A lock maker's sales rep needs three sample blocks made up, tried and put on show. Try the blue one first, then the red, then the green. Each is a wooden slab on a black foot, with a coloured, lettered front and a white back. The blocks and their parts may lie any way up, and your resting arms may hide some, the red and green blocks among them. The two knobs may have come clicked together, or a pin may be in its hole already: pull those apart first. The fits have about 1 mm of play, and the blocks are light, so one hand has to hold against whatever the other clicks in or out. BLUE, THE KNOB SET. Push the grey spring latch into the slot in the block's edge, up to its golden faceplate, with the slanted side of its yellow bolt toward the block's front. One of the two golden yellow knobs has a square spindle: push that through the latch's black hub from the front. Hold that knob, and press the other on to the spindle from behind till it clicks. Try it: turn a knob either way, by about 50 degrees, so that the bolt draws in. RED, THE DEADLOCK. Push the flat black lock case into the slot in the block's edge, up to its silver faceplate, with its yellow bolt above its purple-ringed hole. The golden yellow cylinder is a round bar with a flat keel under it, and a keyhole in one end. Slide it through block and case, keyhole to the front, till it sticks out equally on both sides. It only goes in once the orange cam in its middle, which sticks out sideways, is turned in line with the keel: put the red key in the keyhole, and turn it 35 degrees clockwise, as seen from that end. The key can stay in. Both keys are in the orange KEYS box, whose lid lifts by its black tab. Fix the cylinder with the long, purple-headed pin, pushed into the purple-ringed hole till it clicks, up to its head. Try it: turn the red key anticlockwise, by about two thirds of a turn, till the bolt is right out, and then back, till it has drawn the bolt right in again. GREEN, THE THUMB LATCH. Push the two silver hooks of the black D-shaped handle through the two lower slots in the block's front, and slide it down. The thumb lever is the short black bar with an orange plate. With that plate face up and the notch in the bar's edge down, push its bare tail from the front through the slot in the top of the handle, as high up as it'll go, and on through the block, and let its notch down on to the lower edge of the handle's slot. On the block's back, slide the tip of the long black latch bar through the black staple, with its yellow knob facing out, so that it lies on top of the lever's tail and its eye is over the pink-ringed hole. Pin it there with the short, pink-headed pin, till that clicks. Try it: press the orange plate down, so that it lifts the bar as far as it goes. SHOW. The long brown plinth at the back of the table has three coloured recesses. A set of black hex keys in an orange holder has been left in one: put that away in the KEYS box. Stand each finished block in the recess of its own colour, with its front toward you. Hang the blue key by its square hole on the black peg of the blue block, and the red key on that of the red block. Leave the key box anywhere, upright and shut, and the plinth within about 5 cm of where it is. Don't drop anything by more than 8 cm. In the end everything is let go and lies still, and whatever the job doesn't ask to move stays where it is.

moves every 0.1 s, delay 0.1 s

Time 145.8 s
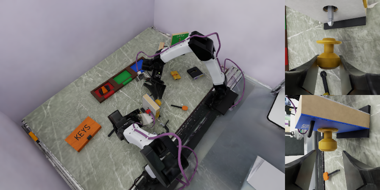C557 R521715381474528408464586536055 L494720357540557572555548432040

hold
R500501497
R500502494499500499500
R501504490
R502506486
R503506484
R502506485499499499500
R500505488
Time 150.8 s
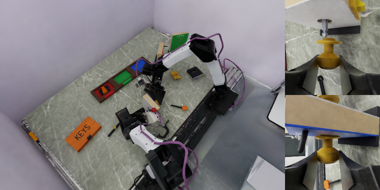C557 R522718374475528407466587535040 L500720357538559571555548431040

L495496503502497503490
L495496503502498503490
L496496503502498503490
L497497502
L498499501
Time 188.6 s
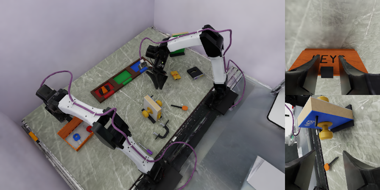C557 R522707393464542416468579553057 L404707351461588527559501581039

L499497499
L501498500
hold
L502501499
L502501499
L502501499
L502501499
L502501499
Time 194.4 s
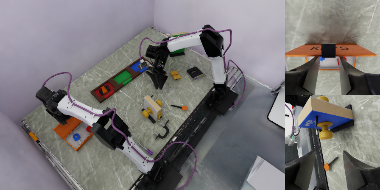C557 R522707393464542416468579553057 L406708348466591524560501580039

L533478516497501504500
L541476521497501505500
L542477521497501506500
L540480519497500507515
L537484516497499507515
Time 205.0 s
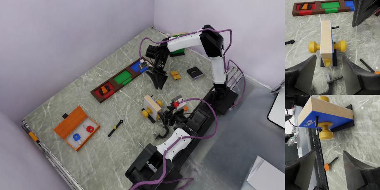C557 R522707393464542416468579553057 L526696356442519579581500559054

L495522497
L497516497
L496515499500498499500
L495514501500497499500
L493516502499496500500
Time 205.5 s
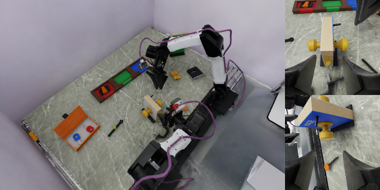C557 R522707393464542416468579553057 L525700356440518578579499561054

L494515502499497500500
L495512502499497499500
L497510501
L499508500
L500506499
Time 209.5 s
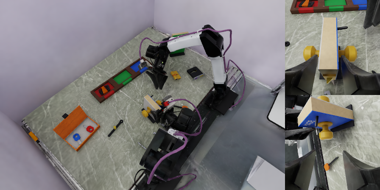C557 R522707393464542416468579553057 L517708364438517577578500563048

L500498501
hold
hold
L500499500501500499460
L500500500501500499460
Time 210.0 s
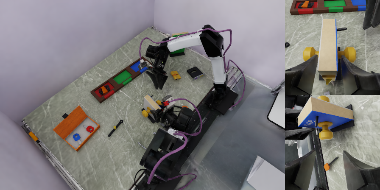C557 R522707393464542416468579553057 L517707365438517577578500562042

L500500500501500500464
L500500500500500500471
L500500500500500500471
L500500500500499500471
hold
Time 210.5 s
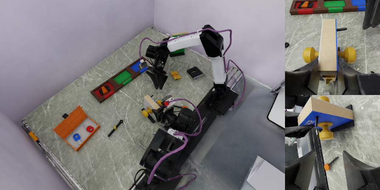C557 R522707393464542416468579553057 L517707365439516577578500562030

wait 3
R500503502503500501500 L500497500
R500506505505500501500 L500494500
R500512510512501503500 L500482500
R500519516518502504500 L499469500
R499523522524504506500 L497461503496500503490
R496521528528505508500 L495454507496499504490
R492518533530506509500 L490458515493499506490
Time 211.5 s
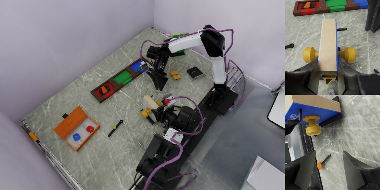C557 R523713396463551423468571563057 L516704364438519576578506562030

R489516537531508509500 L485467517490499509490
R489515538529509508500 L478468521492500506490
R490513539528510508500 L475465525495500502490
R490509534523509507500 L480464525
R490505533521509507500 L482457527505502496490
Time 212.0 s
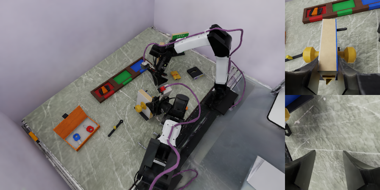C557 R522719405454568443467546582057 L507697369435526571576519562030

R489502532520509507500 L483454527508504495490
R491501533520510507500 L480449529510504494490
R491498534521511507500 L476442530512504495490
R491496536521512508500 L478436531514506496490
R490495536521512508500 L481434532515507497490
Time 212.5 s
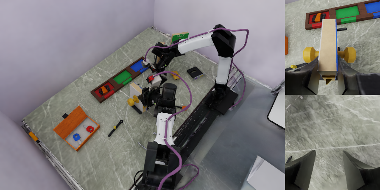C557 R520722413447576461471527592057 L497690375436532570577516562030

R491494537520512508500 L483432534514508500490
R491492537520513509500 L484431537513509502490
R492490537520513509500 L485431539513509504490
R492488537519514509500 L485432540512509505490
R491485537519514510500 L485432540512510506490
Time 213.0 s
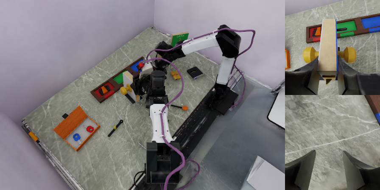C557 R520722422440578481479508598057 L489678385441531574580513559030

R492485536518514510500 L484430539513510507490
R494486531515512509500 L486431543514512507490
R493486528513511508500 L489433547514515507490
R493486524511509507500 L493436547514516507490
R494488520509508506500 L497440551515519506490
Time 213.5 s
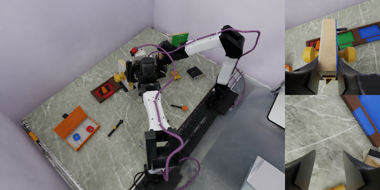C557 R519721429435576498488492599057 L482670397447532579585516550030

R495489516507506505500 L499443553516520506490
R496490513505506505500 L500442554517521505490
R496490511505505505500 L500442556518523505490
R496490511504505505500 L502441541519518506490
R496490511504505505500 L502439542520520506490
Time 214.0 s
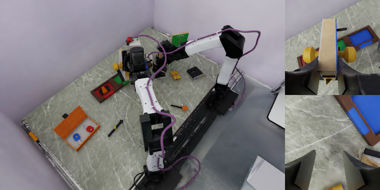C557 R519720431434575502491489599057 L479671414463534587593515534030

R496490509504504505500 L503437538521518507490
R496493507503503503500 L503433534522515507490
R498497504 L501436538522518507490
L500438543523522507490
L499434540524520507490
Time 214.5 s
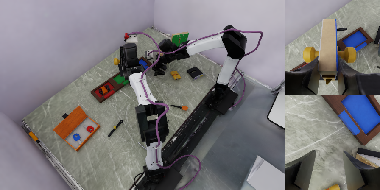C557 R518718434431572508495485599057 L479673424478535591598512519030

L500436529523516508490
L502439529523519508490
L505432526524517509490
L505430523524514509490
L501437526523517509490
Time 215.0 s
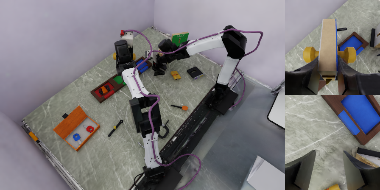C557 R518718434431572508495485599057 L477675433493533594600509504030

L498440532525523509490
L494446539526529509490
L492458533526531510490
L494462527525533510490
L503463521526534511490
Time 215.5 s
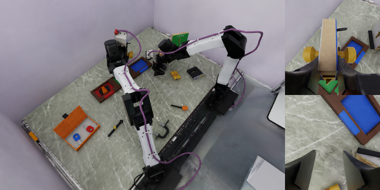C557 R518718434431572508495485599057 L472680443513528595599507485030

L512460519527535511490
L527462514525532511490
L537465513523530511490
L541466511521527511490
L544468512521525510490
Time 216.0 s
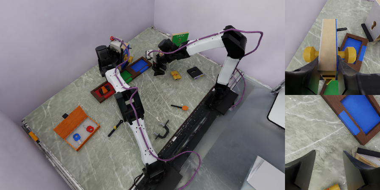C557 R518717434431572508496485599057 L472692448538522590591506460030

R500502499 L547473513519525509490
R501502499 L546476511518523507490
R501502499 L535468509518519507490
R500502499 L531466506517518505490
L527461506517517505490
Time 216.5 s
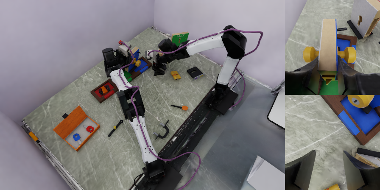C557 R518717434431572508495485599057 L484702451554521582583506444030

L526463507517517504490
L528467506515517503490
L527467504514516503490
L526470502513515502490
L525472501512514502490
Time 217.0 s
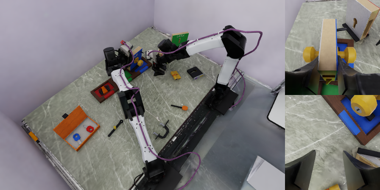C557 R518718434432573508495485599057 L488702453561518578578508438030

L524474501511514502490
L524477501511513501490
L523478500510512501490
L522480499510511502490
L521481499510511502490
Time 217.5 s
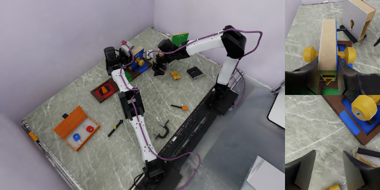C557 R518718434432573508495485599057 L489702454564516575575508434030

L520481499510511502490
L520481500509510502490
L520481500509510502490
L519482500509510502490
L519481500509509502490
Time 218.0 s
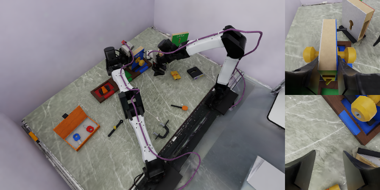C557 R518718434432573508495485599057 L490702454565516575574509434030

L519481500509509502490
L517482500508508502490
L513482499508507501490
L506483499507505501490
L497483500506502501490
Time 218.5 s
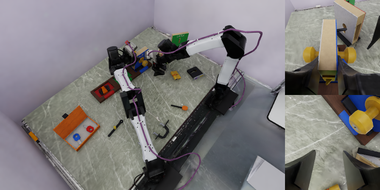C557 R518718434432573508495485599057 L496702454570514570569511428030

L494486500504500501490
L493488501503498501490
L493491501502498501490
L495495501
L496496500
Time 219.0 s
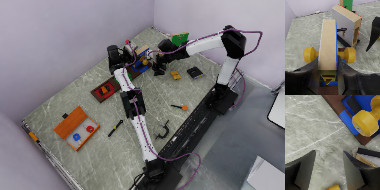C557 R518718434432573508495485599057 L497699454572511568567515427030

L496496500
L496496500
L496496500
L496496500
L497496501
L498496501
L500497501
hold
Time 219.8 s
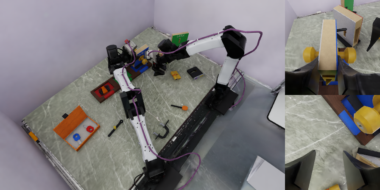C557 R518718434432573508495485599057 L496697454572511569567515428030

L500503500
L501503500
L501502499
L501502500
L501501500
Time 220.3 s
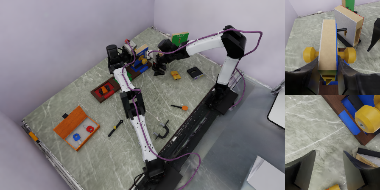C557 R518718434432573508495485599057 L495697454571511569568515428030

L501501499
L501501499
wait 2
L500502499
L498503498500499499490
L497505498
L496504498502498499490
L495494499505498500490
L497493500505499500490
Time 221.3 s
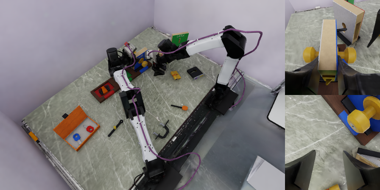C557 R518718434432573508495485599057 L495703453571512570569512428030

L497493501504499501490
L497495501503499501490
L497498501503500501490
L497500501
L498500501
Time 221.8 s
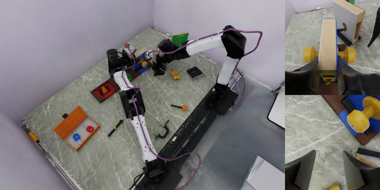C557 R518718434432573508495485599057 L495703453570511570569513429030

L498501501
L498501501
L498501501
L498500501
L498501501
L498501501
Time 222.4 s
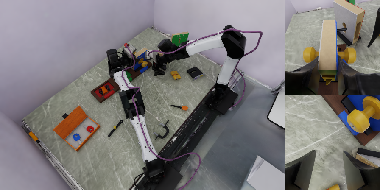C557 R518718434432573508495485599057 L495703453570510570569513429030

hold
hold
hold
hold
L500502500
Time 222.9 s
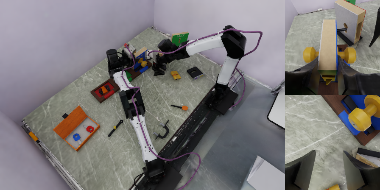C557 R518718434432573508495485599057 L494703453570509571569515429030

L500503499
L501503499
L501503499
L501503498
L501503497
L501503495
L502502493
